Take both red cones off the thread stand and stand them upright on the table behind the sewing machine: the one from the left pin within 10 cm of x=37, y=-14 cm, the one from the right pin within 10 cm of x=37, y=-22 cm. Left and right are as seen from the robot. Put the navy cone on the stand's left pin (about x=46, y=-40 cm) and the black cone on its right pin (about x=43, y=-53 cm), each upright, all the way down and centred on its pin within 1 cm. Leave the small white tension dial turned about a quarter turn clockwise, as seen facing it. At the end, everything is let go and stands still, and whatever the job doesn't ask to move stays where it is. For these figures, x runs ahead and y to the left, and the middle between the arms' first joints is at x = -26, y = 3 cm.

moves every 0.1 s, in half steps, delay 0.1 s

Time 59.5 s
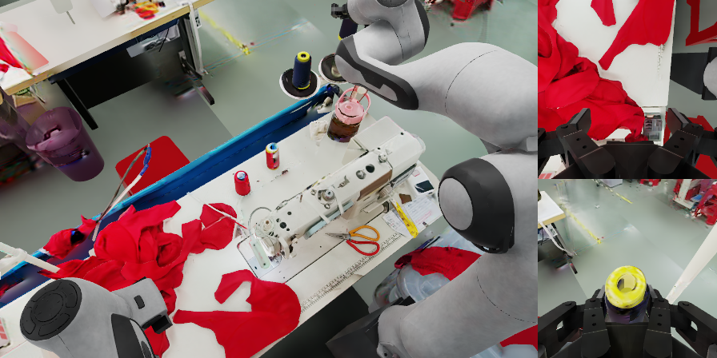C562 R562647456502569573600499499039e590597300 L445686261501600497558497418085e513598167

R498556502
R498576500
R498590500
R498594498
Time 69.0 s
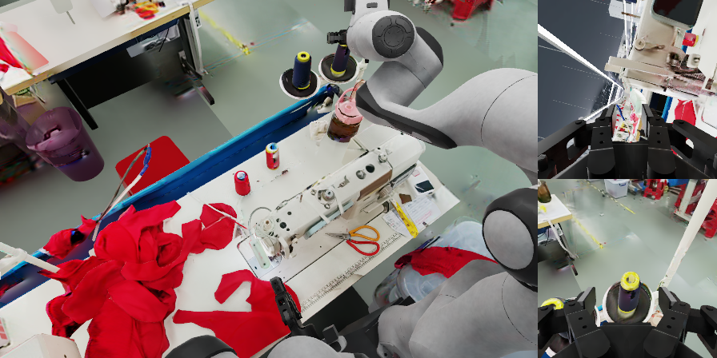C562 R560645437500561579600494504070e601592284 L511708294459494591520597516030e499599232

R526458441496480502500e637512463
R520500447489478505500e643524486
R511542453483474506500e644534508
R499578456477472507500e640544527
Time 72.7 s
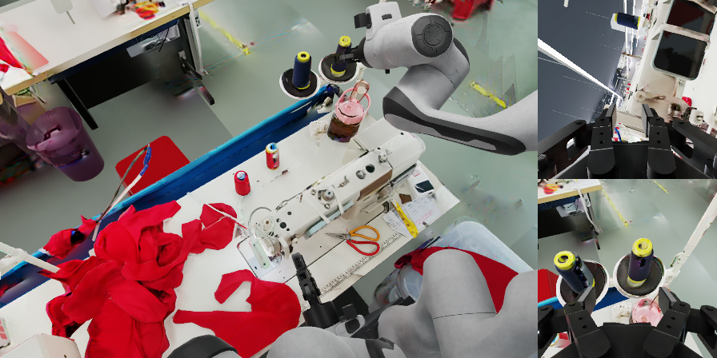C562 R561657428483572567597499525070e635602290 L525703309466491594522596517030e499600233

L521526522
L509526513494496501500
L507524509496496500500
L505522510
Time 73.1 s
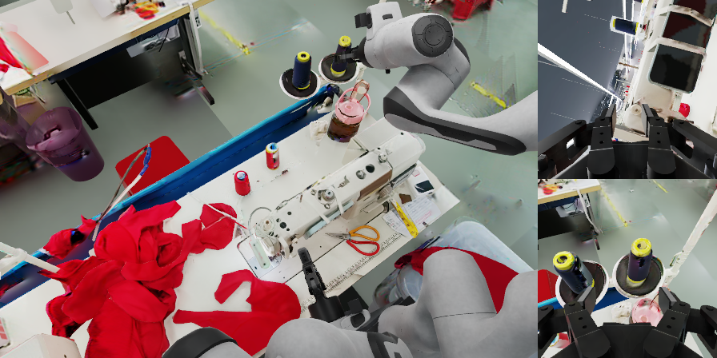C562 R561657428484572567597499525070e635602290 L527704311467492594522596516030e499601235

L505520510
L505520508
L505518508
L504516504
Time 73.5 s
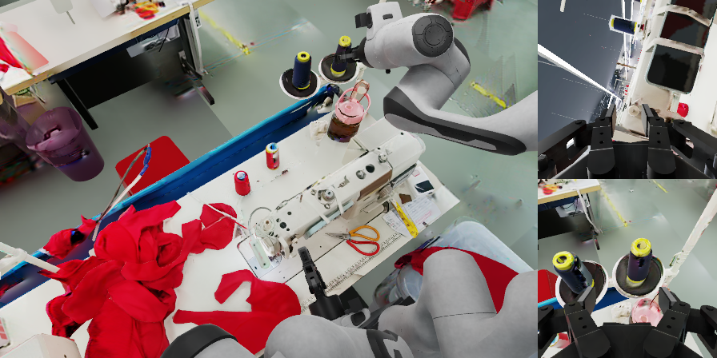C562 R561657428484572567597499525070e635602290 L528705312466493594522596515030e499602237

L502512500
L500506498
hold
L500494500
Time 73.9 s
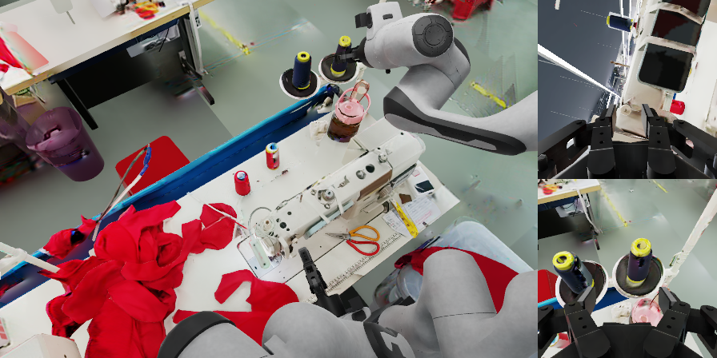C562 R561657428484572567597499525070e635602290 L528707312465494593522597514030e499604240

L500492500
L500492500
L500492500
L500492500
L500492500
L500492500
L500492500
L500494498
hold
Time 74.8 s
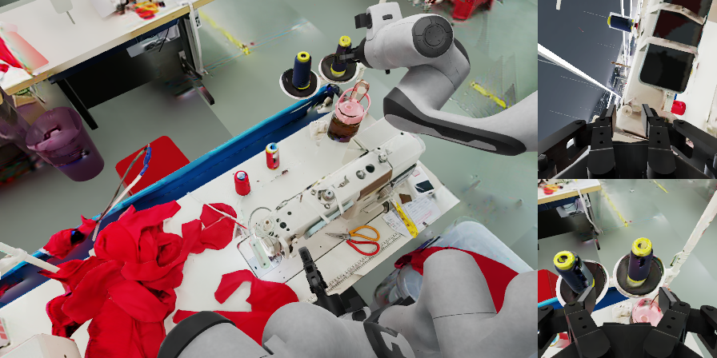C562 R561657428483572567597499525070e635602290 L528706312465493593521596515030e499604240

hold
L500502496
L500504496
L500504496
L492504503
L487504511
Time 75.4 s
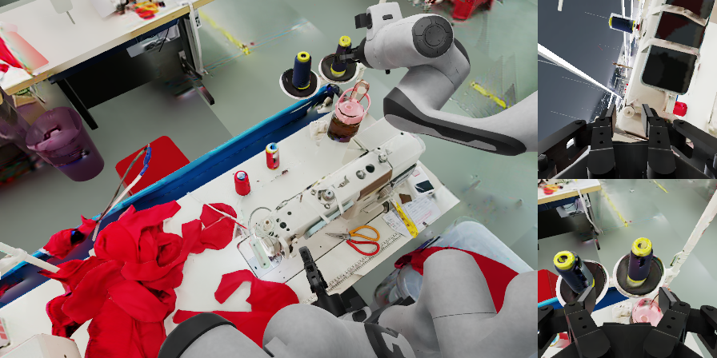C562 R561657428483572567597499525070e635602290 L528706312465493593521596515030e499604240

L480502520
L473502529
L469502532
L471504531
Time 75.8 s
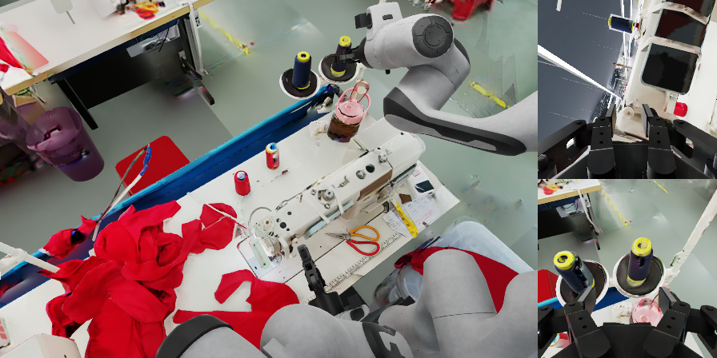C562 R561657428483572567597499525070e635602290 L526706314466493594521597515030e498603239

L480504522
L488504515
L493504511
L495502511
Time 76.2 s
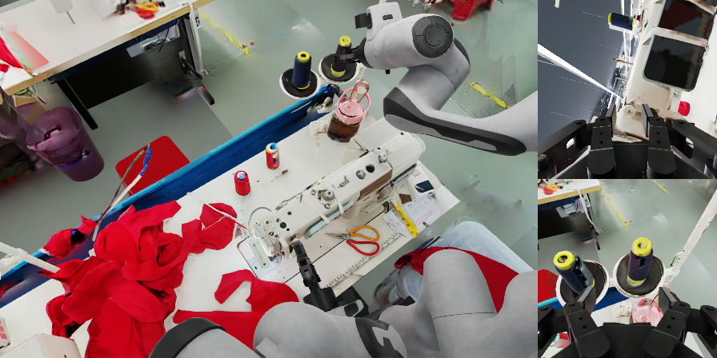C562 R561657428483572567597499525070e635602290 L524706316465493594521597515030e497603239

L495502511
L495502509
L495502509498498500470
L499502506498500500470
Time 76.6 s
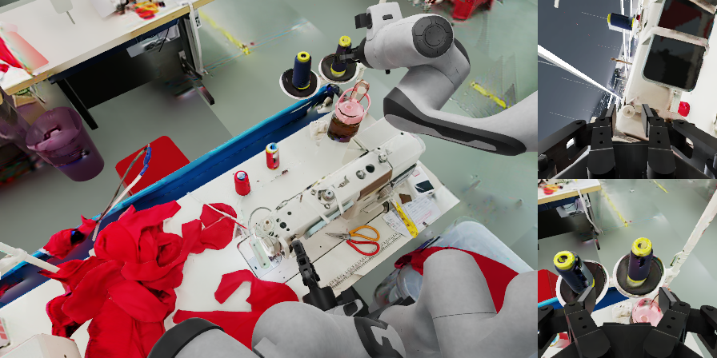C562 R561657428483572567597499525070e635602290 L524706317465493594521597515030e497603239

L500500504500500500470
L502504502498500498484
L502504502500500498485
L502504502500500498485
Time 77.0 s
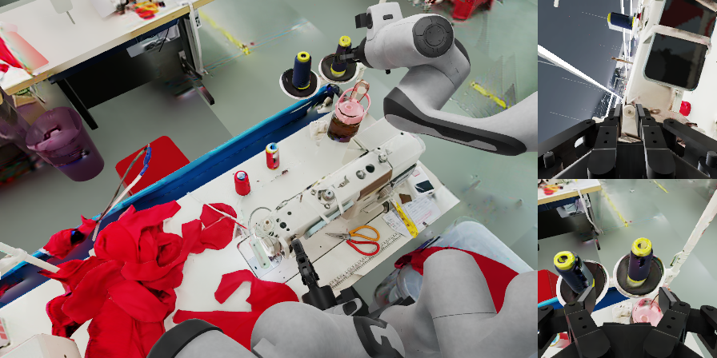C562 R561657428483572567597500525070e635602290 L524706317465493594521597515015e497603239

L502504502
L502504502
L502504502
L502504502
L502504502
L502504502
L502504502
L502504502
L502504502
L502504502
L502504502
L502504502
L502504502
L502504502
L502504502
L502504502
L502504502
L502504502494500505490
L502504502491500511490
L502504502484500522490
L502502502477500531490
L502502502470500538490
L502502502466500540490
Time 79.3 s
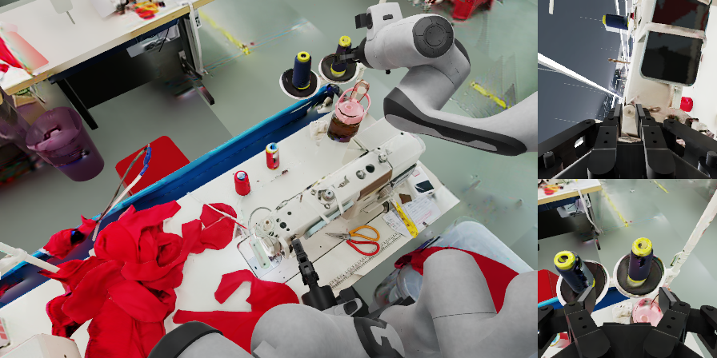C562 R561657428483572567597500525070e635602290 L524706317466495594509599509015e497601236

L502502502464500542490
L502502502465498544490
L502502502465498544490
L502502502465498544490
